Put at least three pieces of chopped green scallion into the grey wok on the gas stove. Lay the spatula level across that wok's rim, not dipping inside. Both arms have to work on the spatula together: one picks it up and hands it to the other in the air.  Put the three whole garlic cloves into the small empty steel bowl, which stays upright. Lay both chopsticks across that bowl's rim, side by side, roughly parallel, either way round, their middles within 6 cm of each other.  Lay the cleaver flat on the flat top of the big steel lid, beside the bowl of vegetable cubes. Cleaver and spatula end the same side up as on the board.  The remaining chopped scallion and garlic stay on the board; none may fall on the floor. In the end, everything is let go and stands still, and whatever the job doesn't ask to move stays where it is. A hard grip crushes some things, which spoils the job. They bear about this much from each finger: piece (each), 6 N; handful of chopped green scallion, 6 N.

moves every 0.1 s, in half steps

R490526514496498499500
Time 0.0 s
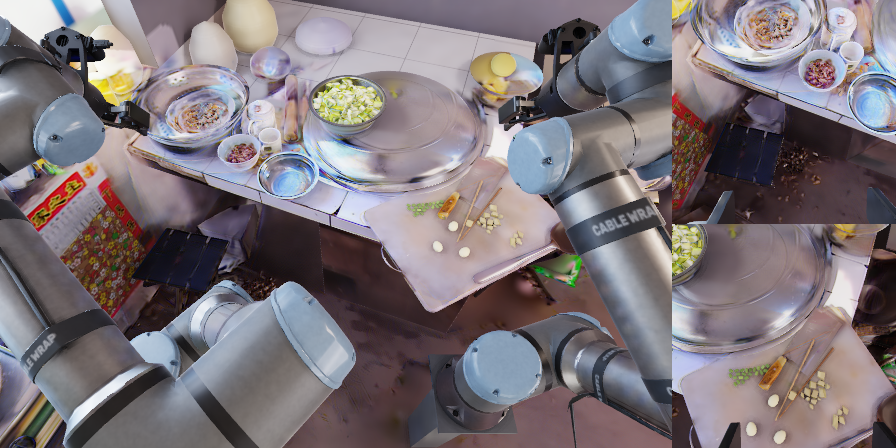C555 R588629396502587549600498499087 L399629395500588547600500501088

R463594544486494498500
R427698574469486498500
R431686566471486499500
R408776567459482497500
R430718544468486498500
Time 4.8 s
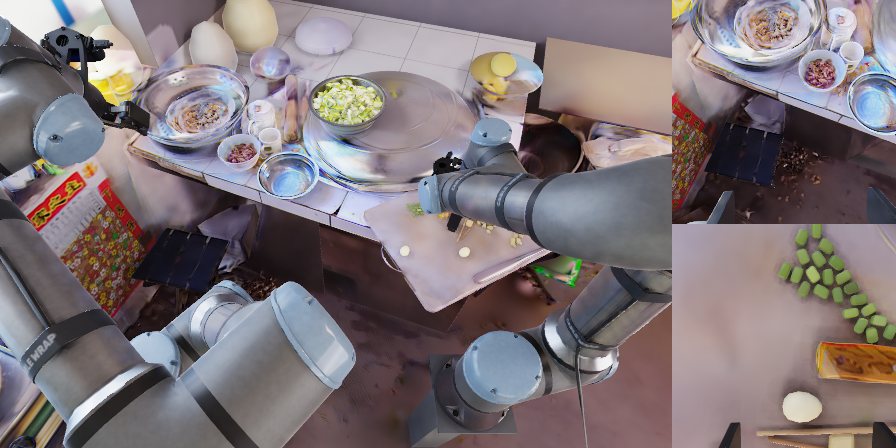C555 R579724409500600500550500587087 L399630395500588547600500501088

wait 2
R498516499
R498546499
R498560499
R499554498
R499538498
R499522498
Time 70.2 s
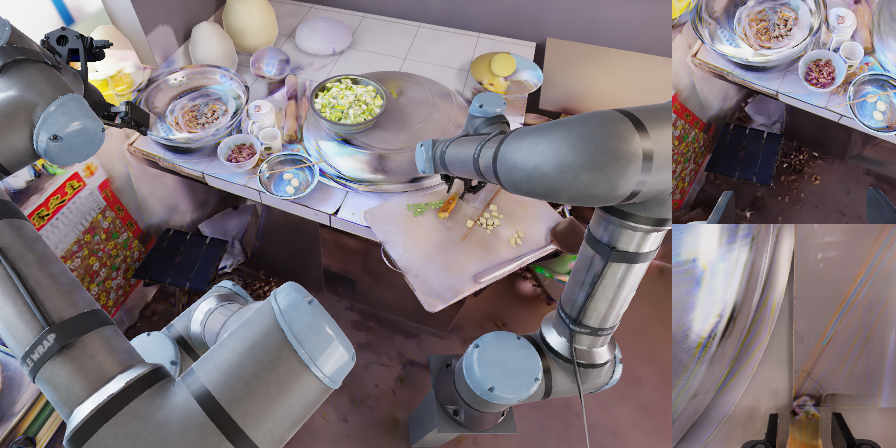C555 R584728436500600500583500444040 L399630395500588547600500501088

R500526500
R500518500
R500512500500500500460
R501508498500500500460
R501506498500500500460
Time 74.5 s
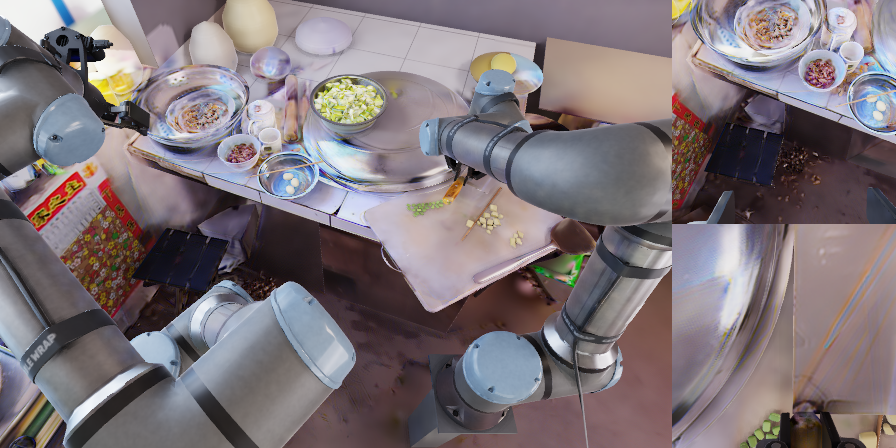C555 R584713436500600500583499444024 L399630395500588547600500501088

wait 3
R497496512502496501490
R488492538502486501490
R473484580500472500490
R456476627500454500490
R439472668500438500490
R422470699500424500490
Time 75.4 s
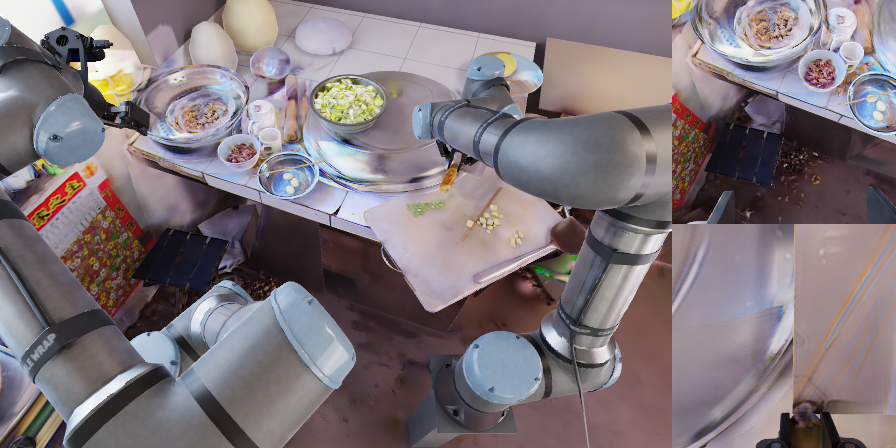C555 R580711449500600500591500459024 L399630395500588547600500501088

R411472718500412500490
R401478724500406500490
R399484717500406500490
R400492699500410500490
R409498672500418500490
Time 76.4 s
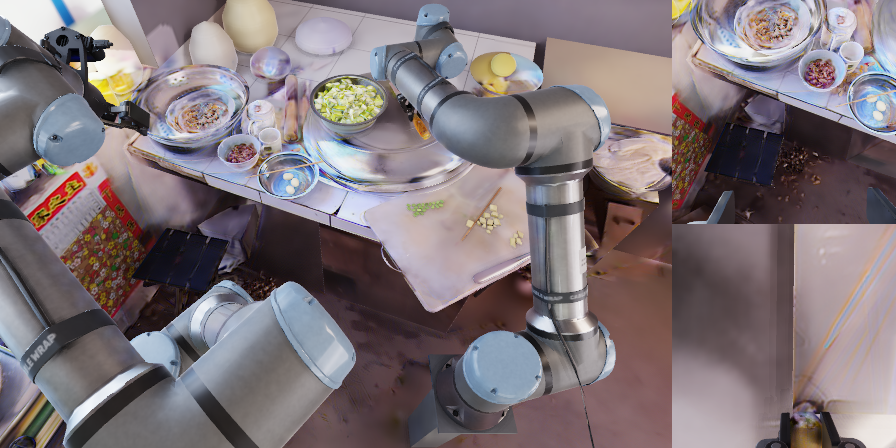C555 R558709496500600500595500531024 L399630395500588547600500501088

R494500509
R497500505
hold
hold
hold
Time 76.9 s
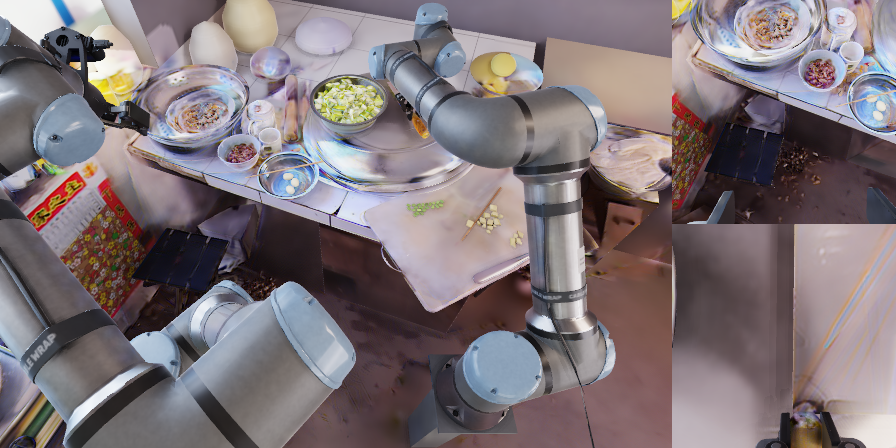C555 R557709497500600500595500532024 L399630395500588547600500501088

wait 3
R501512498
R501522498
R501526498
R501528498
R500528500
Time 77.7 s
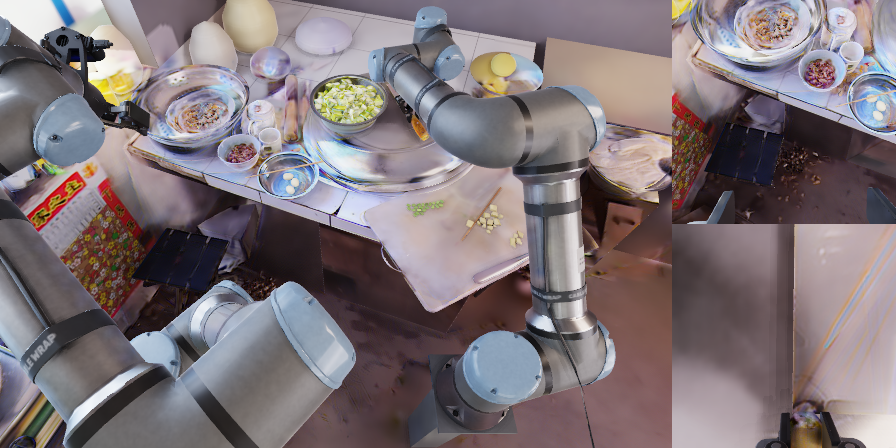C555 R557711497500600500595500532024 L399630395500588547600500501088

R500522500
R500516500
R500510500500500500516
R500506500500500500516
R500504500500500500516
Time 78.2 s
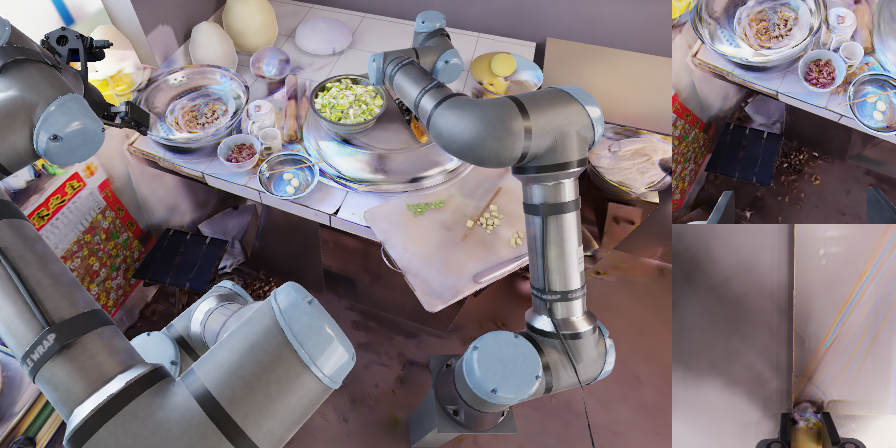C555 R557713497500600500595500532025 L399630395500588547600500501088

R500502500500500500516
R501500498500500500514
hold
hold
hold
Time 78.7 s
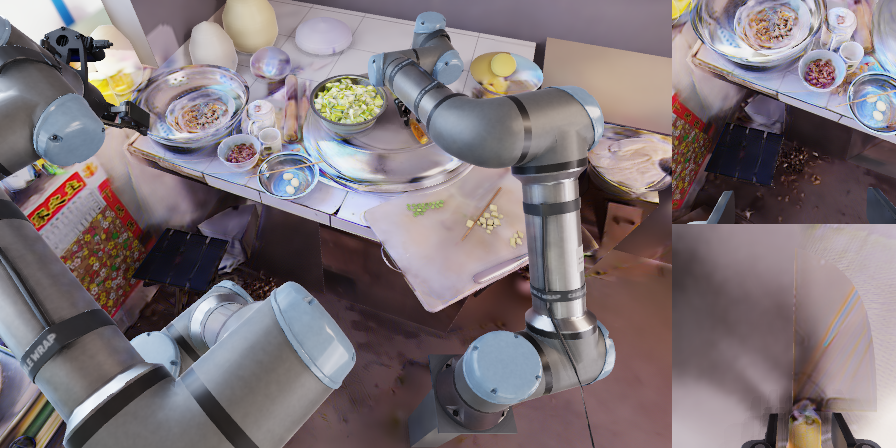C555 R557714497500600500595500532040 L399630395500588547600500501088

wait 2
R499496502
R499496502
R499484502
R499472502
R499462502
R500456500
R500454500500500500476
R500452500500500500476
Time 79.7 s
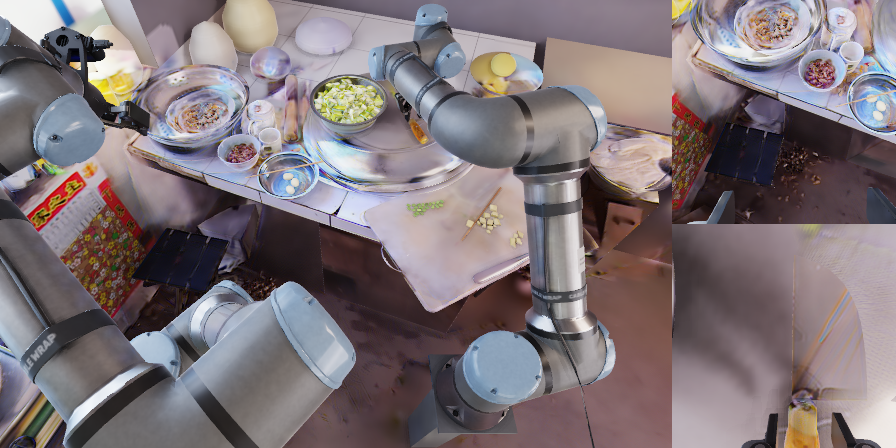C555 R557708497500600500595500532040 L399630395500588547600500501088

R500456500500500500476
R500466500
R500478500500500500488
R500488500
R499494502
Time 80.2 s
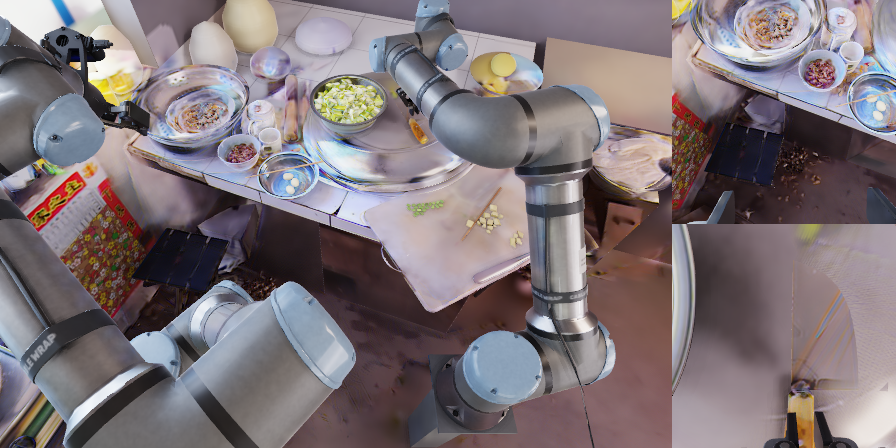C555 R557704497500600500595500532015 L399630395500588547600500501088

hold
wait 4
R501504498
R501504498
R501504498
R501504498
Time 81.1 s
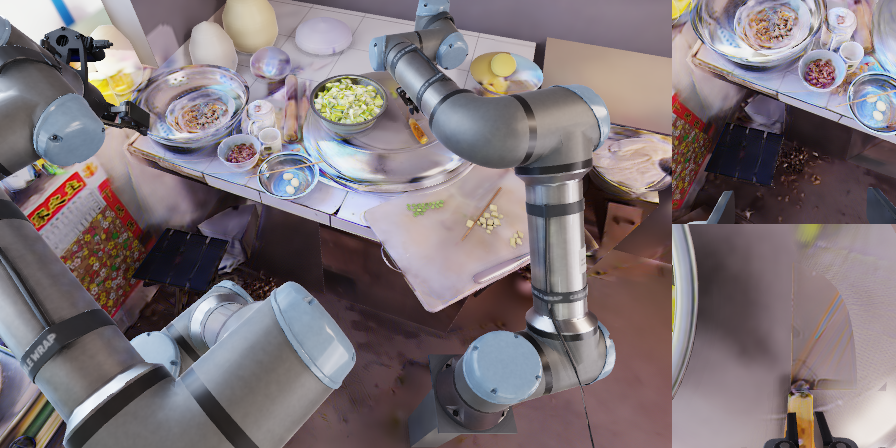C555 R557703497500600500595500532015 L399630395500588547600500501088

hold
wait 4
R507500498500502500500
R526506486500512500500
R556514467500524500500
R592522444500540500500
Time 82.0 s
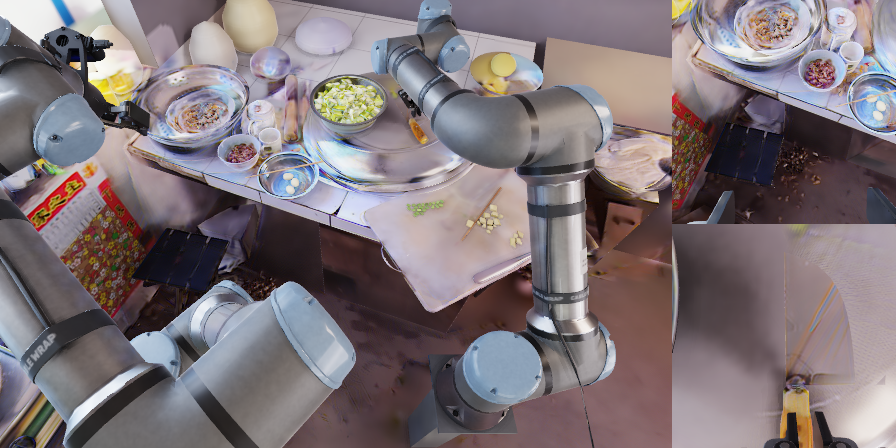C555 R560705495500600499596500528015 L399630395500588547600500501088

R625530417502554501500
R652540387502568501500
R670548359502580501500
R680554330502588501500
R638542363500568500500
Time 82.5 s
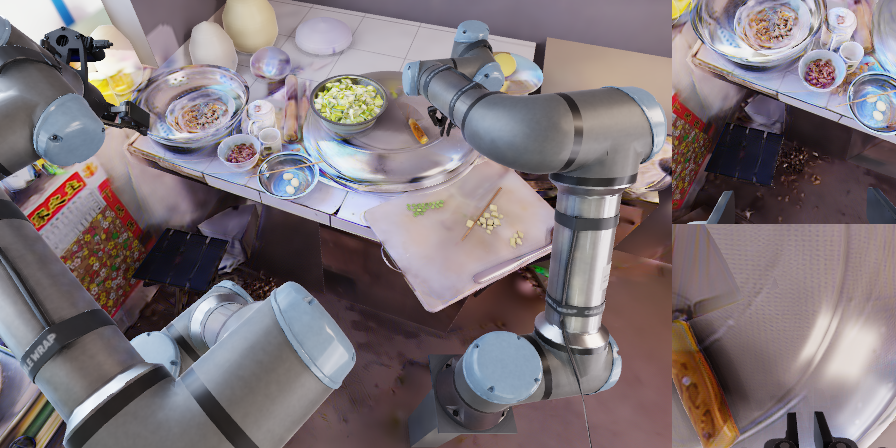C555 R582712478500600500600500493015 L399630395500588547600500501088

R636546346500570500500
R631548332500572500500
R633552312500576500500
R625554303502578501500
R610550310502572501500
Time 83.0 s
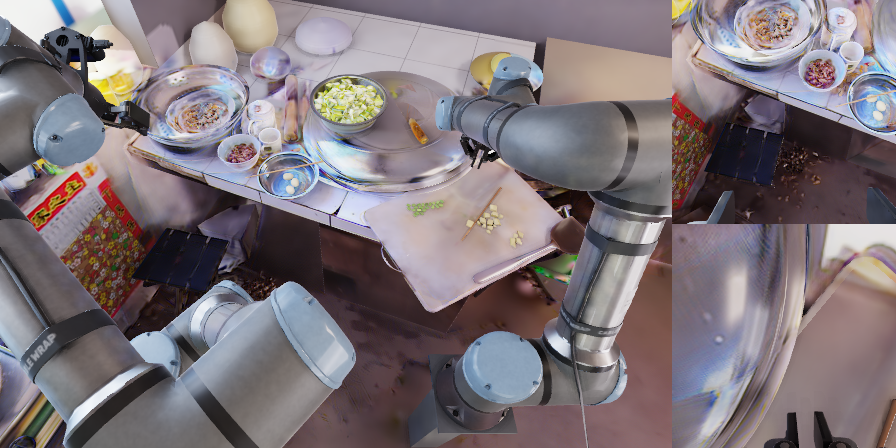C555 R602720452500600499590499456015 L399630395500588547600500501088

R588542333502562501500
R563530372500546500500
R539518415500530500500
R523510452500518500500
R512504476500510500500
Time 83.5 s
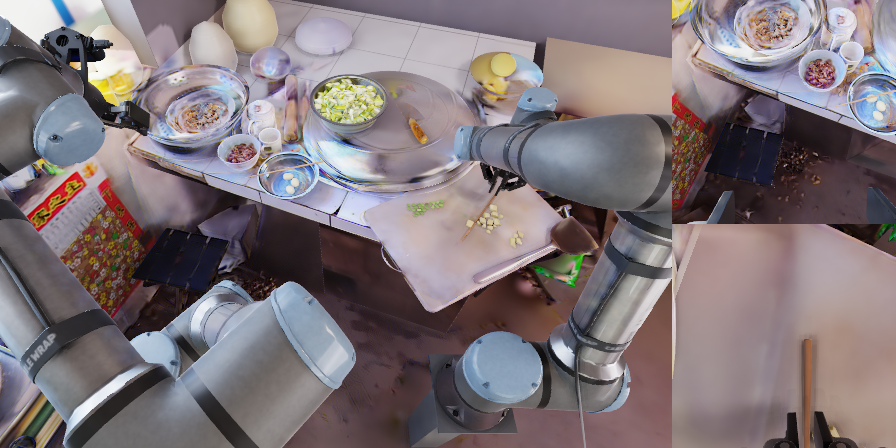C555 R611724434500600499578499437015 L399630395500588547600500501088

R507500489
R503498495
hold
hold
hold
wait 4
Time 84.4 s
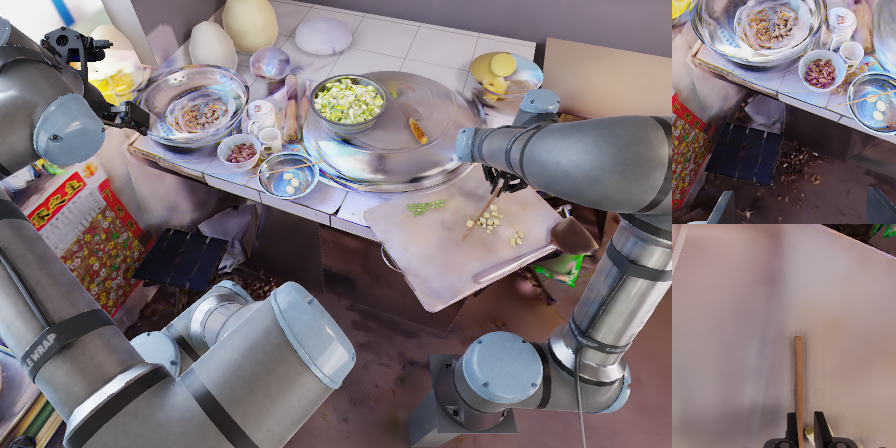C555 R612724433500600500576500435015 L399630395500588547600500501088

R499508502500498500500
R498516501
R498524501500496500500
R498532499
R498534499
R499534498
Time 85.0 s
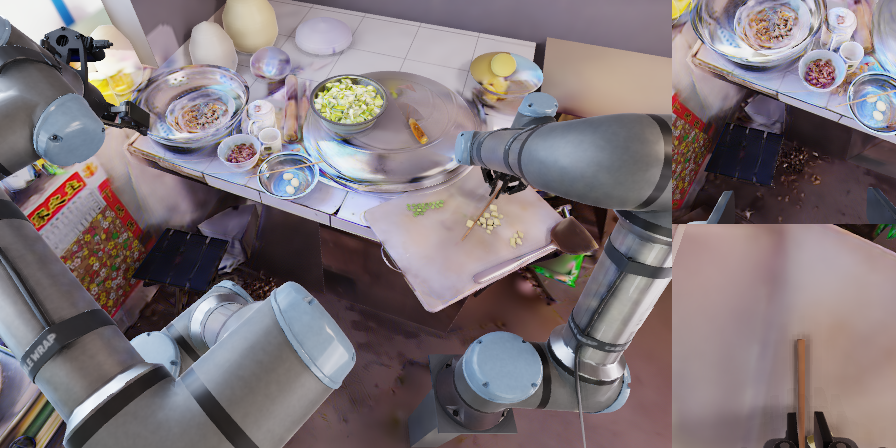C555 R612727434500600500577500436015 L399630395500588547600500501088

R499534498
R499534498
R498528499
R498520499
R498514499500498500484
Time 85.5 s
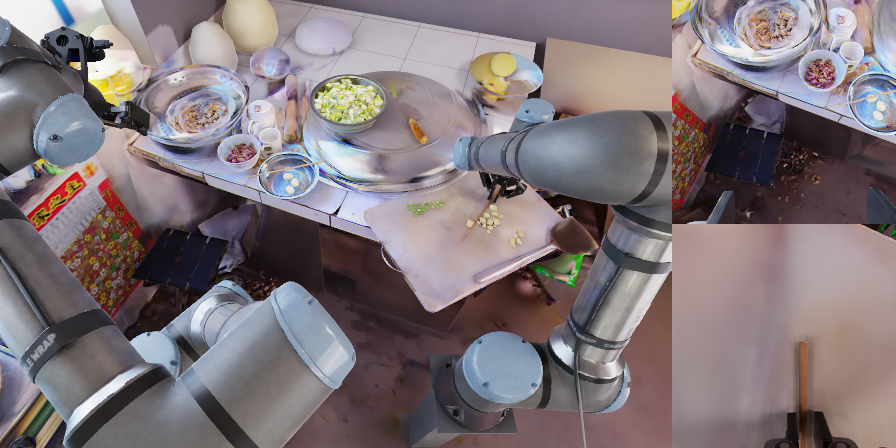C555 R612731434500600500577500437015 L399630395500588547600500501088

R498508499500498500484
R499506498500498500484
R499504498
R501502498500500500495
R501502498
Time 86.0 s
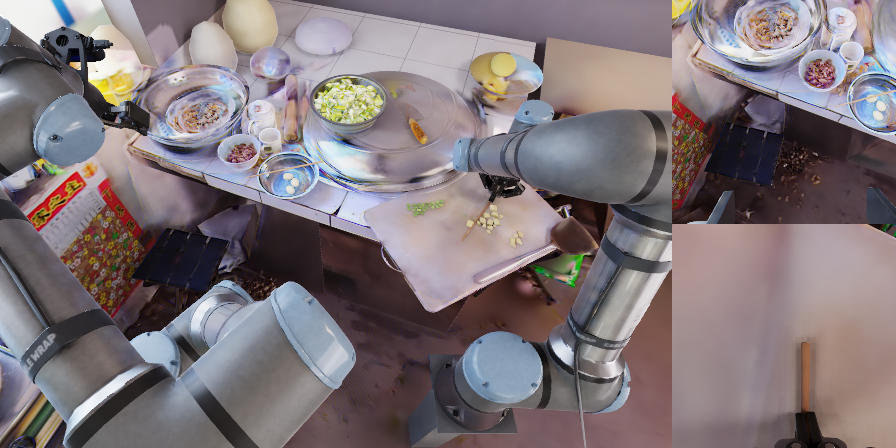C555 R612731434500600500578500437004 L399630395500588547600500501088

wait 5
R499490498
R499478498
R499466498
R500454500
R501454502
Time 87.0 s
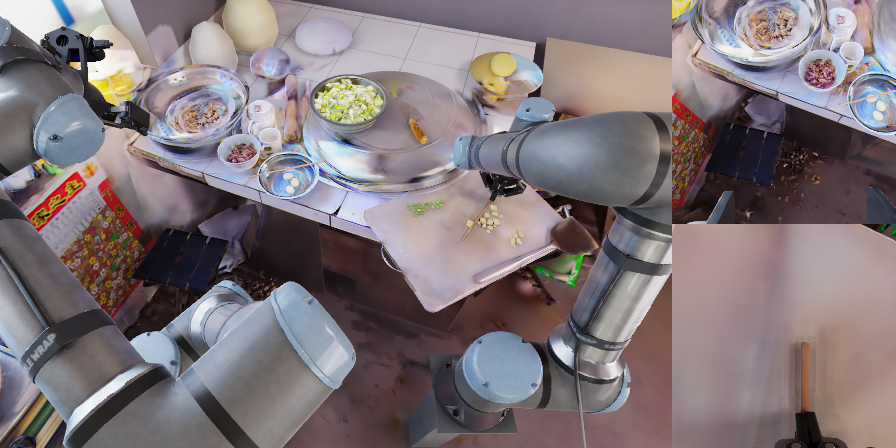C555 R611729433500600500578500437004 L399630395500588547600500501088

R501452502
R501452502
R501448502
R501446502
R500452500
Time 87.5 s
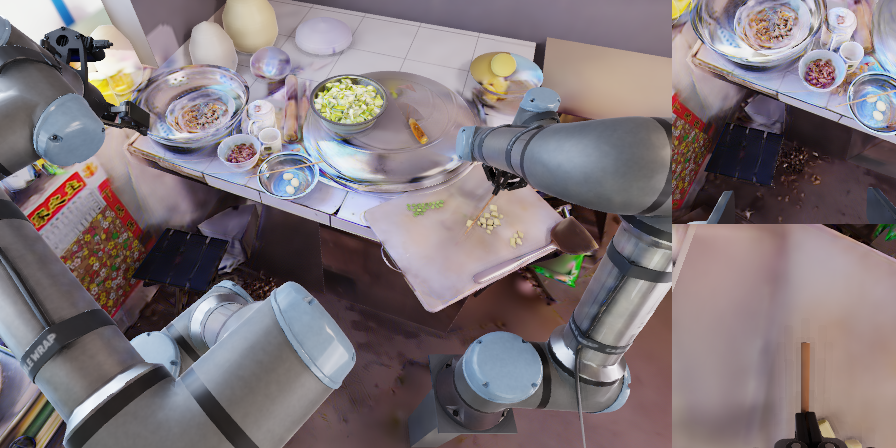C555 R611722433500600500578500437004 L399630395500588547600500501088

R500452500
R500450500
R501448502
R501446502
R501452502
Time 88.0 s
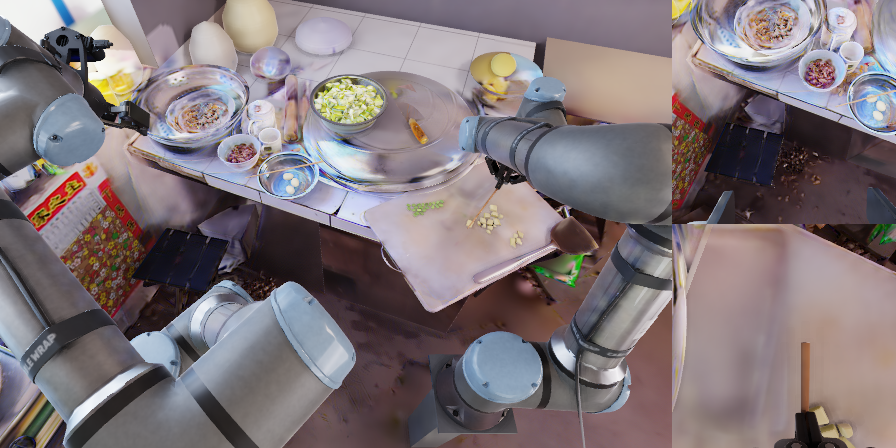C555 R611716433500600500578500437004 L399630395500588547600500501088

R501464502
R500474500
R500484500
R500488500
R502492501
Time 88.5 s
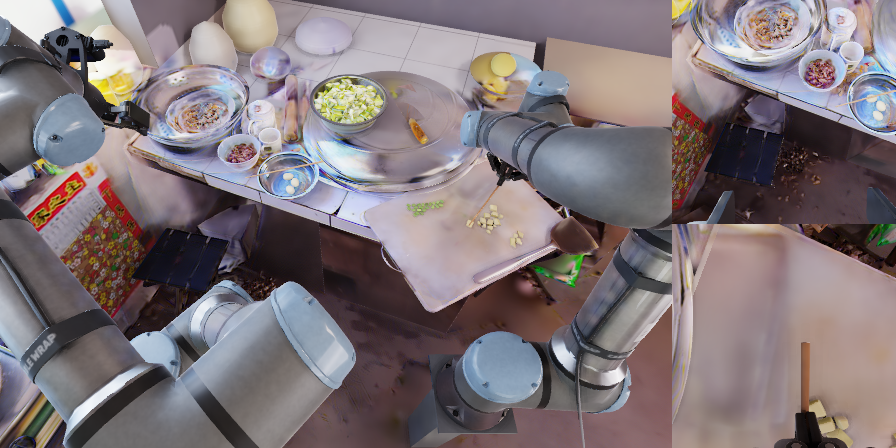C555 R611713433500600500578500437004 L399630395500588547600500501088

R501492502
R501494502
R499496502
R500498500
hold
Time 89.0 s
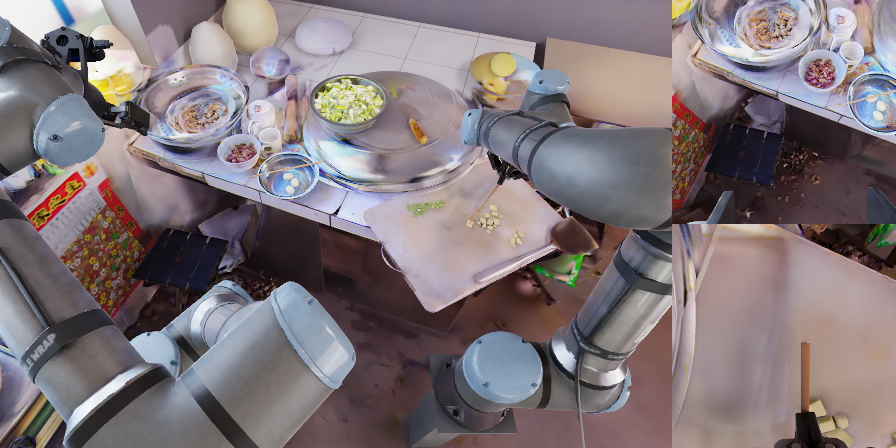C555 R611712433500600500578500437004 L399630395500588547600500501088

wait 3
R495502503
R480500513500502500496
R457500530500506500496
R427498549500512500496
R393498567498516499496
R360496583498522501496
